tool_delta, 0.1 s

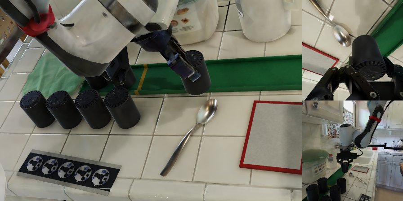R -110 600 656, 32 94 11, -28 -2 96, 60. Camera 708, -23 70 68, 95 31 0

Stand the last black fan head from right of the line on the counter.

R533489477502500500459
